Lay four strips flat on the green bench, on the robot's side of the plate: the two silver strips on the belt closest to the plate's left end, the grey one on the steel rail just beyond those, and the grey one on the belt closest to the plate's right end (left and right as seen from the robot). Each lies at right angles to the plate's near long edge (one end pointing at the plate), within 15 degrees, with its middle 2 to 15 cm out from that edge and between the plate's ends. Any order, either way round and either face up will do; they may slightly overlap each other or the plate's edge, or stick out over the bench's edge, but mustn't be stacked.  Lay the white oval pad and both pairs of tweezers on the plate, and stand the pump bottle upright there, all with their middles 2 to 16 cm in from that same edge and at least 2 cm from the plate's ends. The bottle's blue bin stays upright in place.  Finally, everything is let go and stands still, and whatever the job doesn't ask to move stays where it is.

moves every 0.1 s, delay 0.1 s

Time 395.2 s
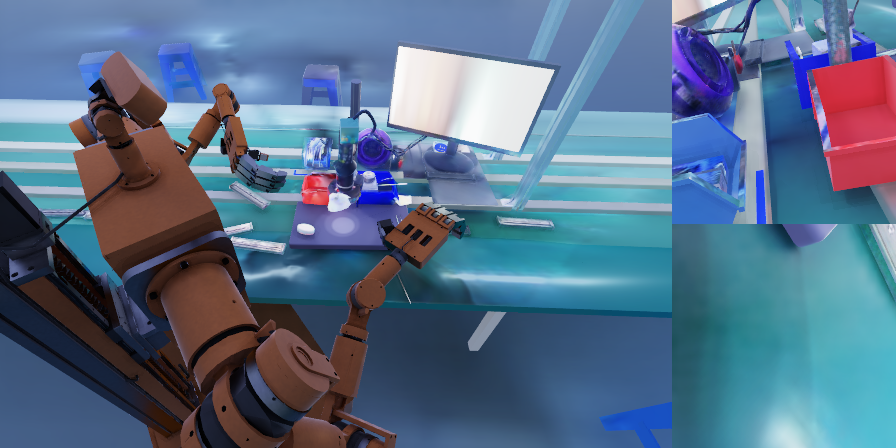C547 R556700415495598517400494507108e498695286 L439687507575538555566469431121e362680496

R498522500500498499500
R497518501
R498515502498501499500
R499507501
hold
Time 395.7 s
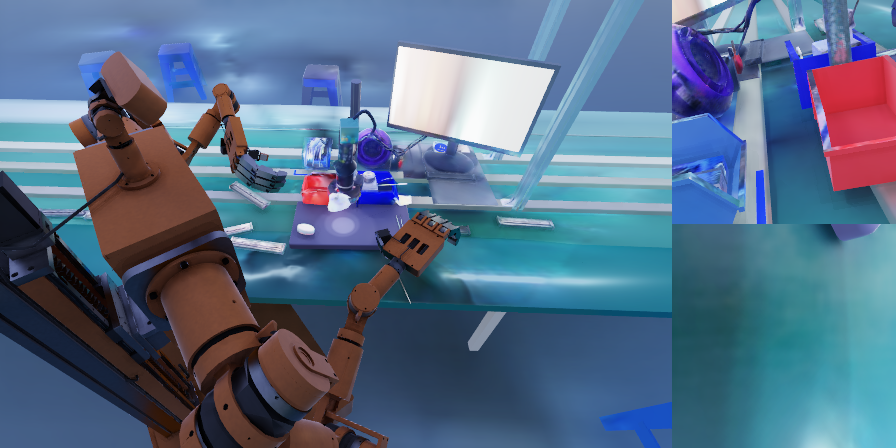C547 R556708416496599516400495506108e494696285 L439687507575538555566469431121e362680496

hold
hold
R500502500
R500502500
R500502500
R500502500
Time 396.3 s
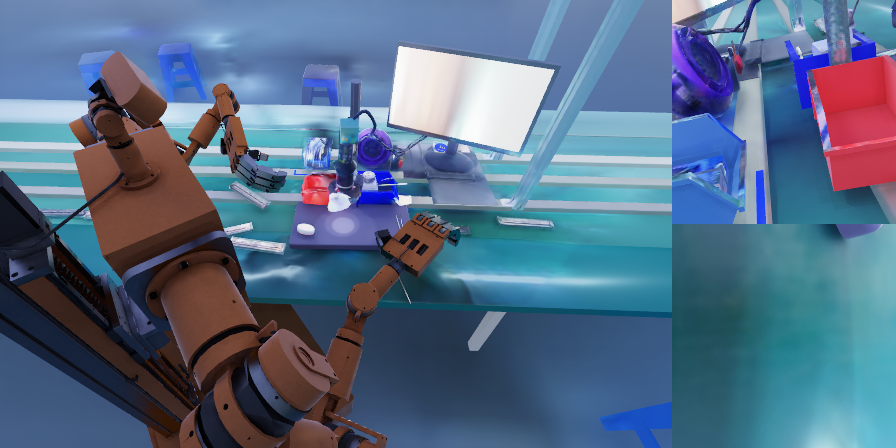C547 R556709416496599516400495506108e493696285 L439687507575538555566469431121e362680496

R500503500
R500503500
R500503500
hold
R499501500
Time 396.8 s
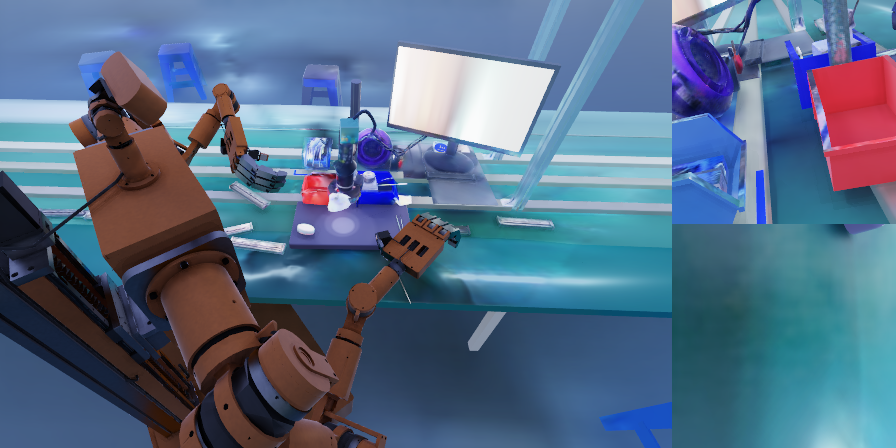C547 R556710415496599516400495507108e493697285 L439687507575538555566469431121e362680496

R499502500
R500503500
R500502500
R500502500
R499502500
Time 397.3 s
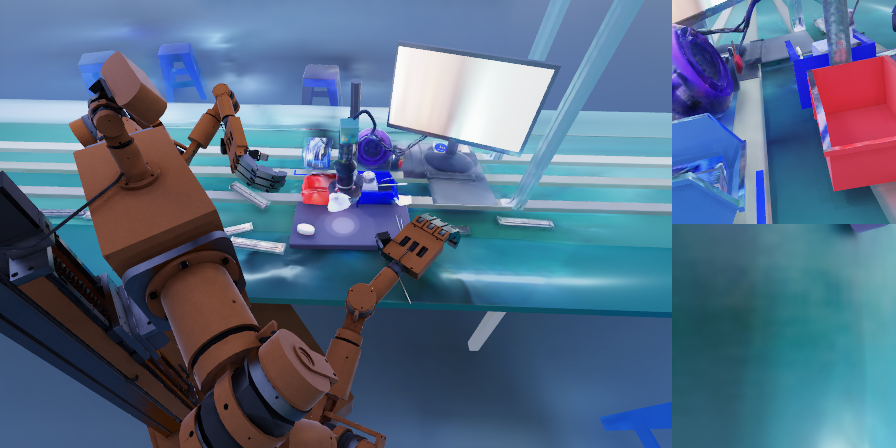C547 R556711415496599516400495507108e493697285 L439687507575538555566469431121e362680496

R500503500
R500502500
R500502500
R500502500
R500500500
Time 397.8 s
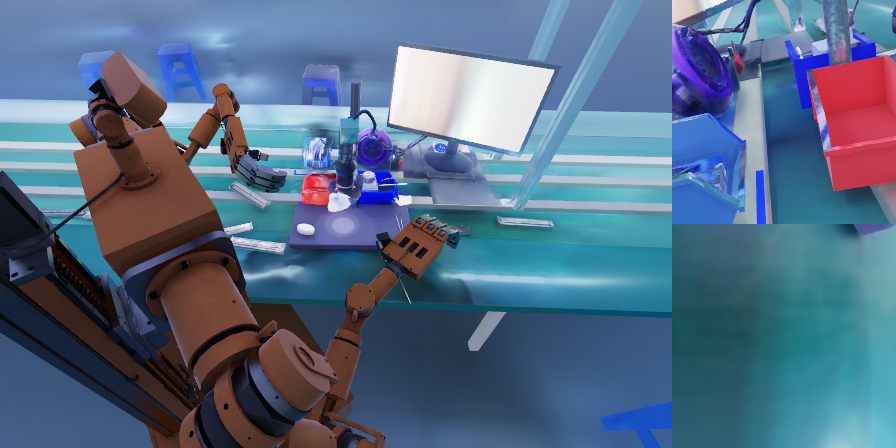C547 R556712416496599517400494506108e493697285 L439687507575538555566469431121e362680496

hold
hold
hold
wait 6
R500501500
hold
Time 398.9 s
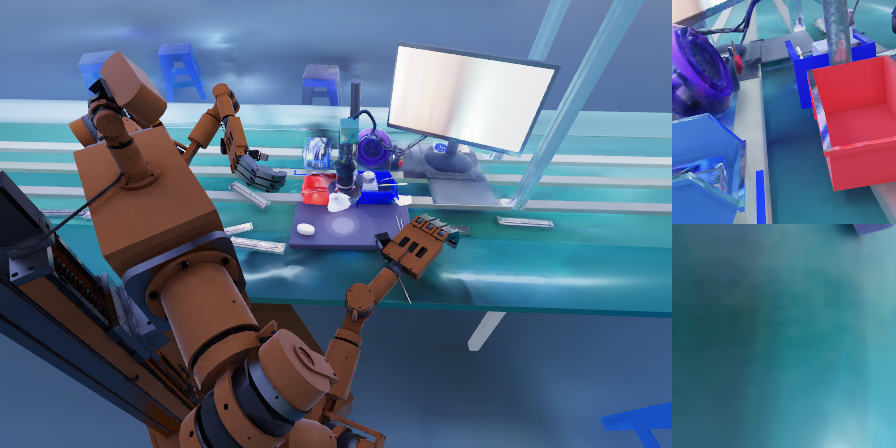C547 R556712416496599516400495506108e493697285 L439687507575538555566469431121e362680496

R501500497
R501500494
R501500493
R502500493
R502500493
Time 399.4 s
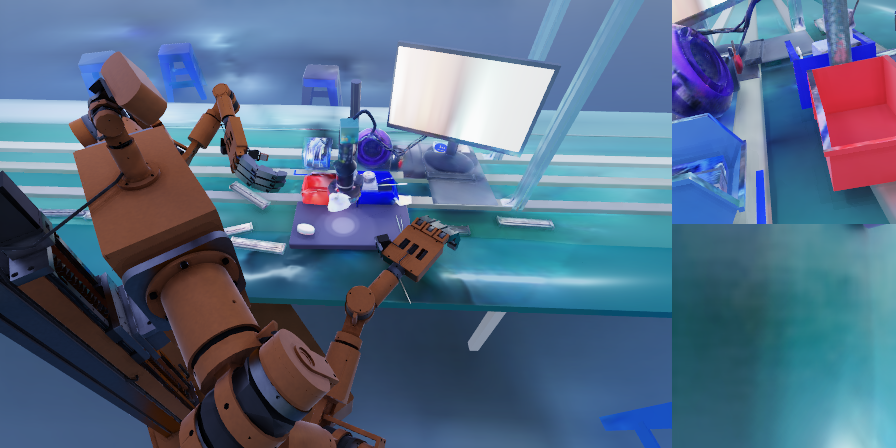C547 R556712414496599516400495506108e493697283 L439687507575538555566469431121e362680496

R502501492
R502501492
R502501492
R501500495
R501500496
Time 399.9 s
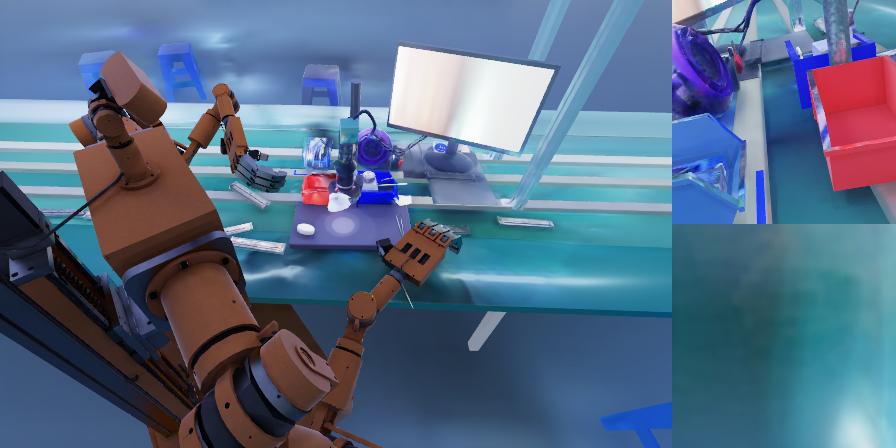C547 R557712410496599516400495506108e493697280 L439687507575538555566469431121e362680496

R501500495
R501501495
R501501495
R501500495
R501500496
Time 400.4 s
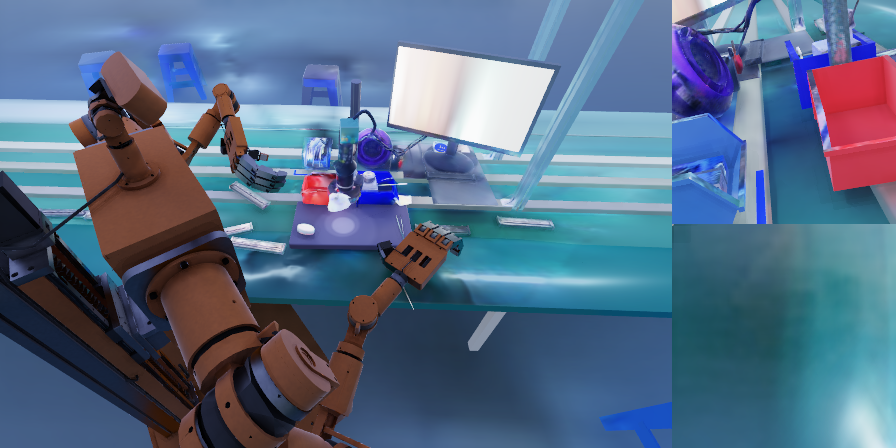C547 R557712408496599516400495506108e493697278 L439687507575538555566469431121e362680496

R501500497
R501501497
R501501496
R501500497
R501500497
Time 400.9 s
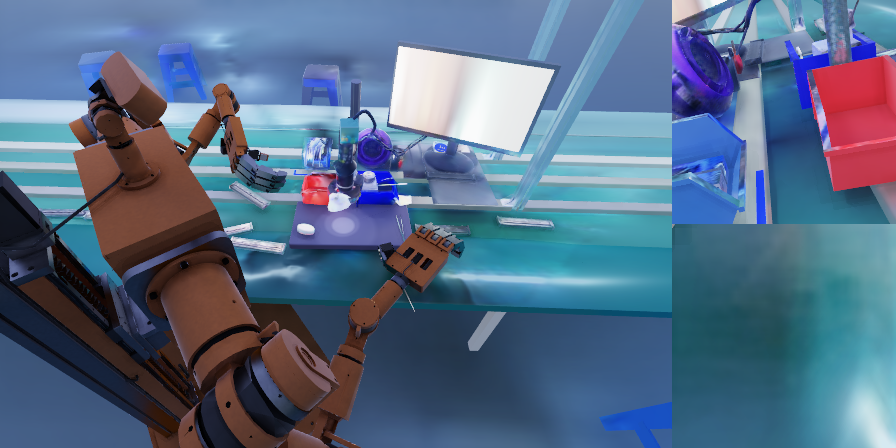C547 R557712406496599516400495506108e493697276 L439687507575538555566469431121e362680496

R501500497
R501500497
R501501497
R501501498
R500500498
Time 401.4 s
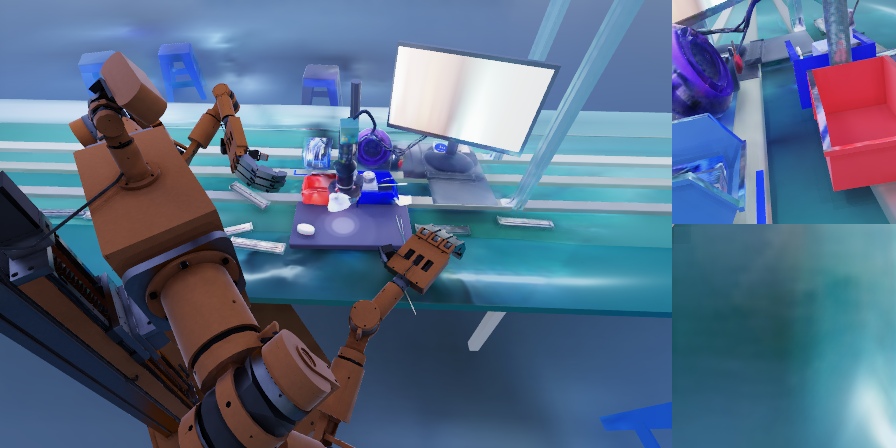C547 R558712405496599517400495506108e493697275 L439687507575538555566469431121e362680496

R501500497
R501500497
R501500497
R500501498
hold
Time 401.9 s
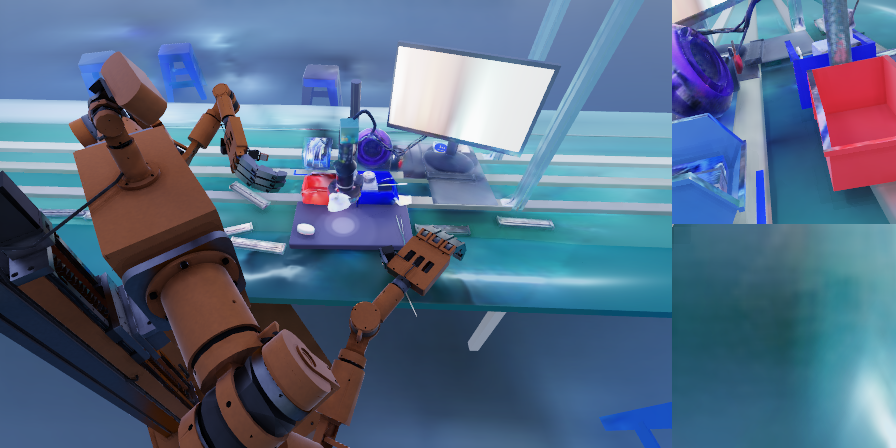C547 R558712404496599516400495506108e493697274 L439687507575538555566469431121e362680496

hold
hold
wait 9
R500493501
R500487502
R496484498501498501494
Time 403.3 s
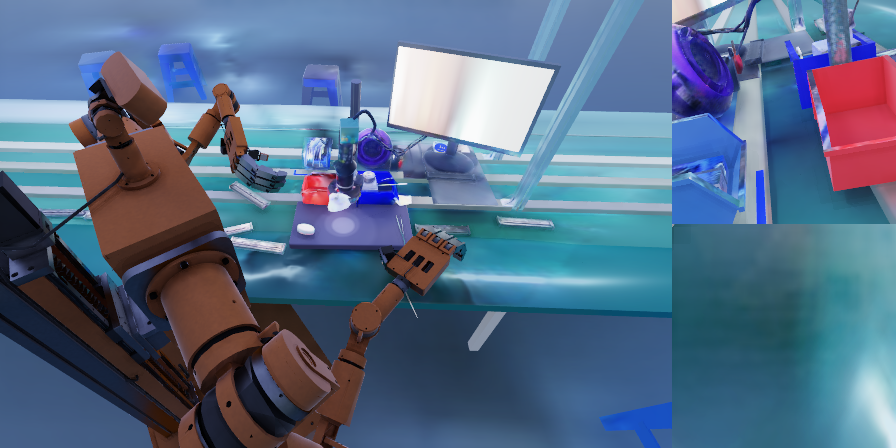C547 R558712403496599514400495506108e495695271 L439687507575538555566469431121e362680496

R494481493500496501494
R491486478498491500481
R487490465497486499479
R488499455494484498483
R488504452493483497478
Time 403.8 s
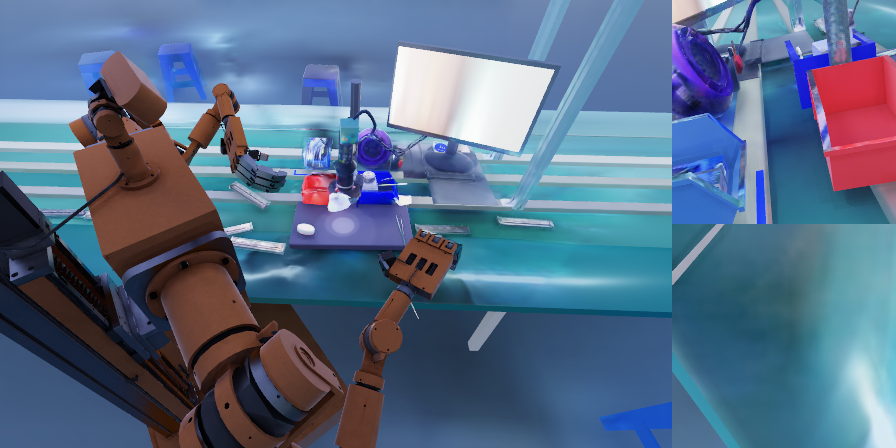C547 R554705392496599510400497491069e506689257 L439687507575538555566469431121e362680496

R490506457494485497500
R491507464495488497500
R492507474497491498500
R494506480497493499500
R496503490498496500500
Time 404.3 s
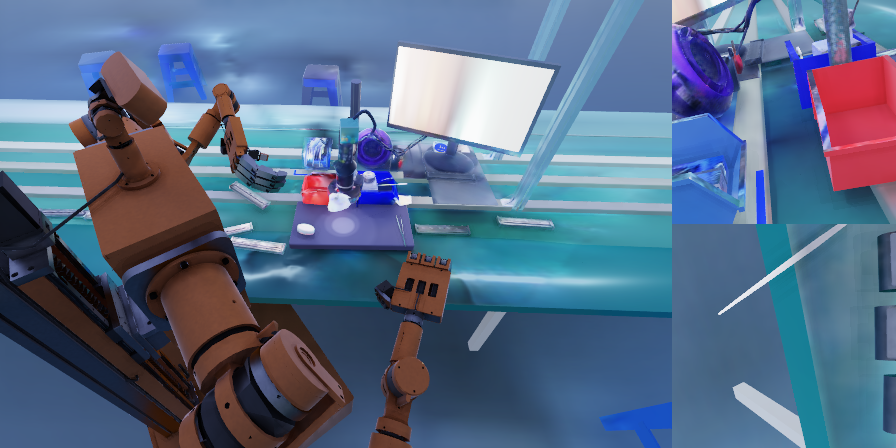C547 R549708374499600501405499469060e512676235 L439687507575538555566469431121e362680496

R500501497
R500500500
hold
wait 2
R505503499500500500488
R510507498500500500488
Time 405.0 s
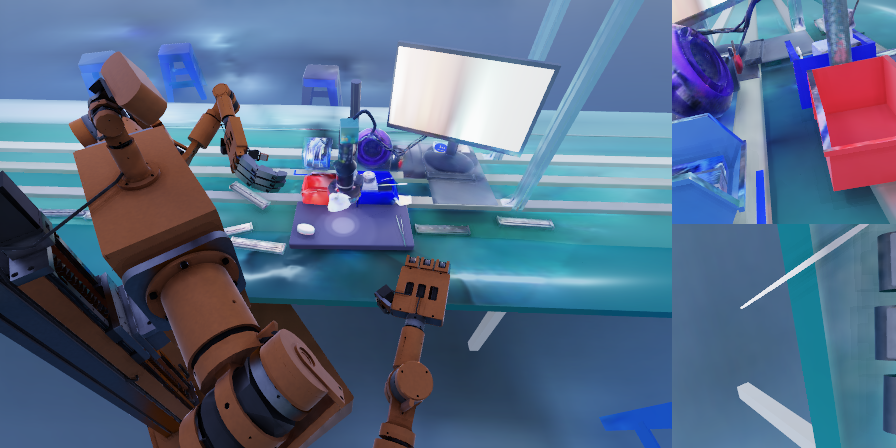C547 R549709372500600500406499467052e513675233 L439687507575538555566469431121e362680496

R513510496500500500489
R515511496500500500485
R513510497500500500494
R510508498501500500491
R505504499
